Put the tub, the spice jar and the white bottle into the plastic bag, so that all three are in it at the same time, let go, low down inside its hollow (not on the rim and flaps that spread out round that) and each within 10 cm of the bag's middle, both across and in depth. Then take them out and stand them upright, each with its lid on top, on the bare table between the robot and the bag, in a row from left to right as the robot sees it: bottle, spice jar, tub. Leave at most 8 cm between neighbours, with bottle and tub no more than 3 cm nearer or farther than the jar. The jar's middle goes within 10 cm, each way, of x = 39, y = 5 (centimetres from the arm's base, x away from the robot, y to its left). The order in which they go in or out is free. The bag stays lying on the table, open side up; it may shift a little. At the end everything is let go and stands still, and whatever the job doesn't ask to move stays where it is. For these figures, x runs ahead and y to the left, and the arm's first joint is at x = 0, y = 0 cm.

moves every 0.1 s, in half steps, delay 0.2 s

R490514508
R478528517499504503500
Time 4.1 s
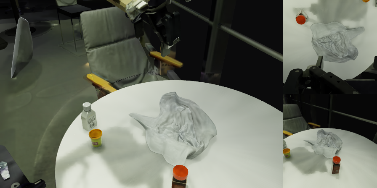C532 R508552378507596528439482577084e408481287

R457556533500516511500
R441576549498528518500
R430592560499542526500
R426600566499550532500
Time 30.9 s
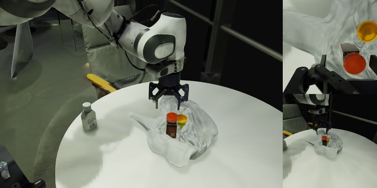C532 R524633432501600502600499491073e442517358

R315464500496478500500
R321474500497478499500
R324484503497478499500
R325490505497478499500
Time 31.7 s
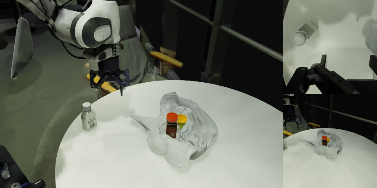C532 R470625440499600500599501516073e421500350

R416522499
R449524495
R480516492
R496508495
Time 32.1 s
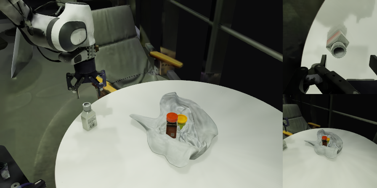C532 R450629443498600500597502523073e415499350

R503504497
hold
hold
R500524500
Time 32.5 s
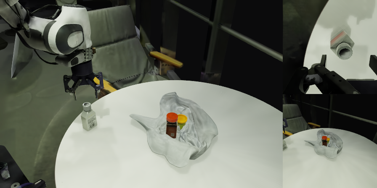C532 R448630442498600500597502524073e415499350

R497546499
R497562499
R500568500
R501558504
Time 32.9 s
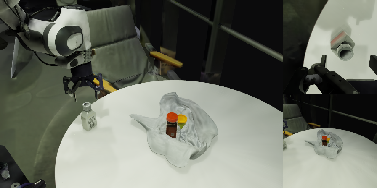C532 R448633442499600500597501523073e415500350

R502546506
R501528508
R499514509
R498504511
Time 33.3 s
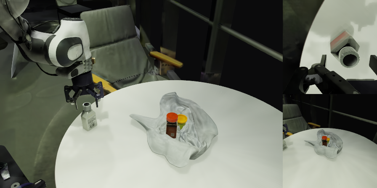C532 R448641441501600499597499524073e414503354

R496502512
R496502512
R496502512
R498502511501504502460
R497502510501504502460
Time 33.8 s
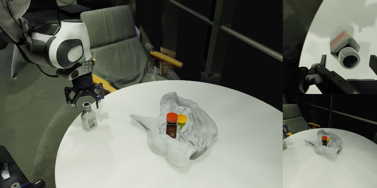C532 R448642441501600499597499524073e415504355

R498504505501502502460
R496506501500502500460
R500504500500500500460
R500502500500500500467
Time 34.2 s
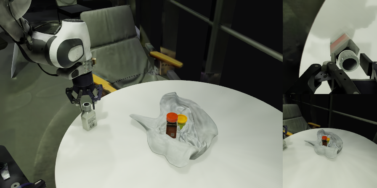C532 R448642442500600500597500522038e415504355

R499502498500500500468
R499502498500500500468
R499484498
R499466498
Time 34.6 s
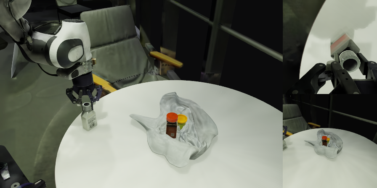C532 R448642442500600500598500522032e415504355

R519428493
R538392486
R576364470
R607348454
R634356440497494499490
R646368433497494499490
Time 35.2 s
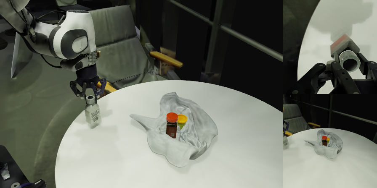C532 R454632443500600501598500520032e417501351

R654388432497494499490
R655400434497492497490
R657412436495492498490
R658418437495492498490
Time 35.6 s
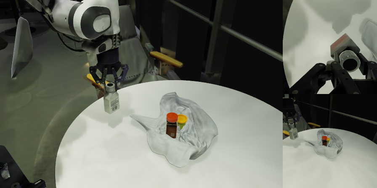C532 R477615436499600502598501519032e423496344

R661426439495494498490
R666434441496494495490
R669450444494494496490
R672466447494494496490
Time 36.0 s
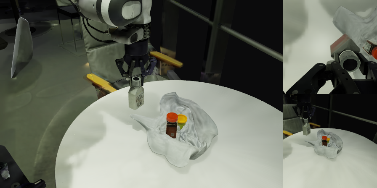C532 R501605428499600502598501520032e431495341

R674492451495494498490
R674512457496496500490
R650548466
R623574476
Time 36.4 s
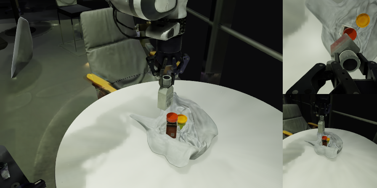C532 R526600419500600502598500521032e439499343

R575596489496496500490
R539606503497494499490
R519584510
R510560509
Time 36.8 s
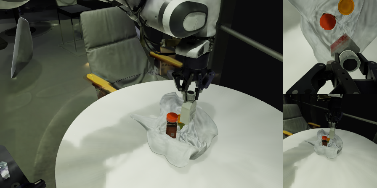C532 R543613414499600500598501520032e449510349

R508522505
R510494503
R510480503
R510476503
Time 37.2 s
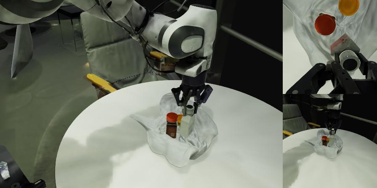C532 R544626415500600498598501521032e452516352

R506480500
R500486496
R494490496
R492494495
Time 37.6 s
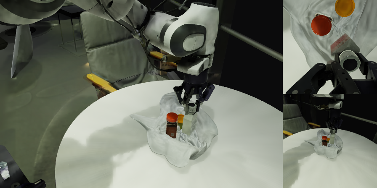C532 R546624416501600500597499522032e452516352

R490496495
R490500495
R489500493
R492502495
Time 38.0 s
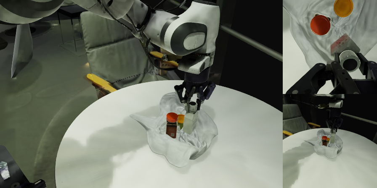C532 R546623416501600500597499523032e452516352

R492500496
R494500500
hold
hold
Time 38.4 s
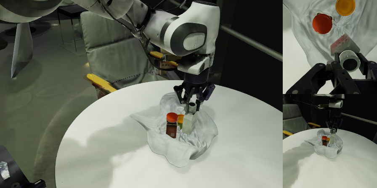C532 R545623415500600500597500523032e452515352

hold
hold
R504500499
R504500499
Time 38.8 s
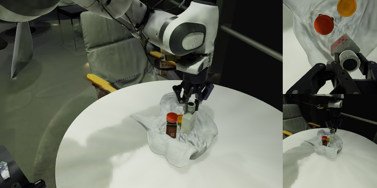C532 R545623415500600500597500523032e452515352

R504500499
R504500499
R504500499
R506522500
R511544500
R511574500
R511600502
R512602504
R511592502
R512568504
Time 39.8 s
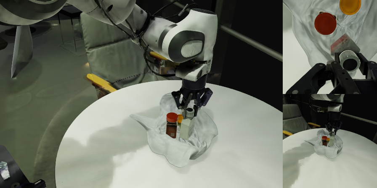C532 R544630414499600499598501522032e453517353

R511548507
R512530508
R512520510
R512516510
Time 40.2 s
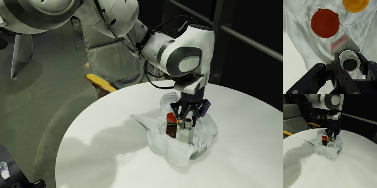C532 R544639413500600498598501522032e454521355

R512516510
R510516511
R510516511
R510514509502500499538
R508512505502500499538
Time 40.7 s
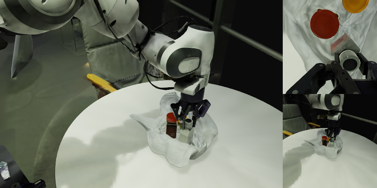C532 R544640413500600499598501522032e454521355

R508508505500500500538
R507502506500500500530
R504500505500500500518
R501500502500500500506
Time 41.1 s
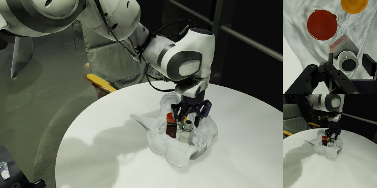C532 R545641414500600500598500522058e455522355

hold
hold
hold
hold
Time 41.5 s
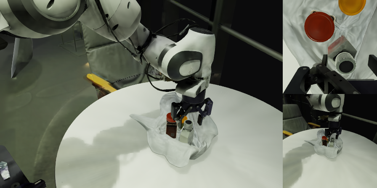C532 R545641414500600500597500522070e455523355

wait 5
R494480500
R492460503
R468432523
R444408540
R423416552
R413434553
R428474531495502498500
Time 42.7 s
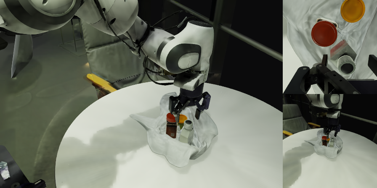C532 R542635419499600502597500523070e453521355

R451506505492502496500
R477512485492504496500
R495508476493504494500
R504500482495504493500
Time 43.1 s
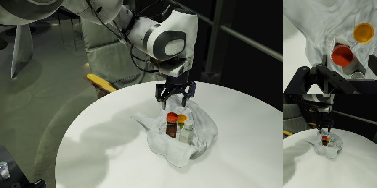C532 R531631428497600502597502524070e448518356

R505496485495504493500
R506494487495502493500
R506492487495502493500
R504494488495502493500
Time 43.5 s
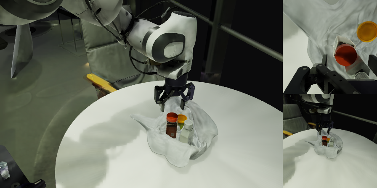C532 R531632427497600502597503523070e448517356

R500494489496502495500
R495494493
R494492496
R495492498
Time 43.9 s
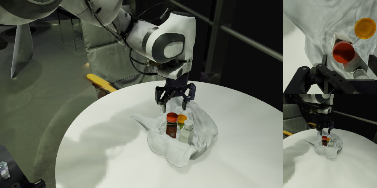C532 R532632425500600500598500522070e448517356

R497494499
hold
hold
hold
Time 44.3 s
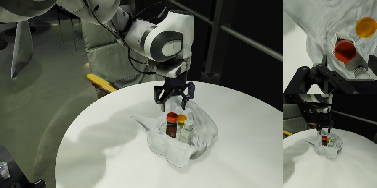C532 R531631425500600500598500522070e447516356

hold
R501524502
R501544504
R502558506
R503568509
R507564512
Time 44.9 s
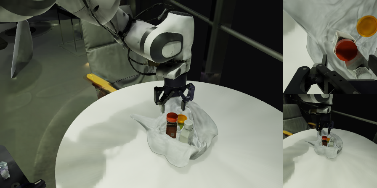C532 R531633424500600499598500522070e447516356

R507554512
R509538514
R508524516
R508516516505500502500
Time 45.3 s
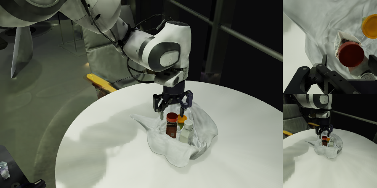C532 R530640423501600498597500522070e447519358

R509514518505500502500
R509514518505500502500
R508514516505500502500
R508514516505500502460
R507512514505500502460
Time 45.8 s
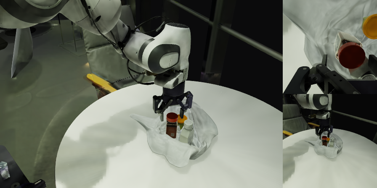C532 R530641423501600498597499522070e448520358

R506508511503500503460
R503504508503498501460
R500502504501498502460
R496502501501498502460
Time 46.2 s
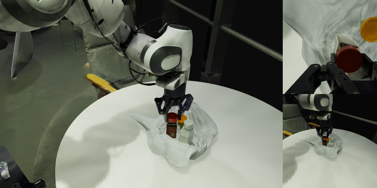C532 R532642425501600500598500522045e449521358

R496502500499500503460
R495502498
R488486490
R479468482
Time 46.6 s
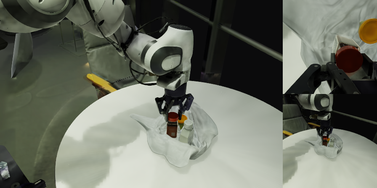C532 R532642426500600500597500522045e449522358

R475426479
R470382477
R449352459
R425336440
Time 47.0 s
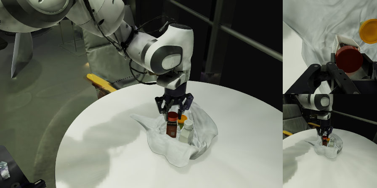C532 R531640426500600500597500522045e448520358

R384364406
R351400380
R325446362
R314480355
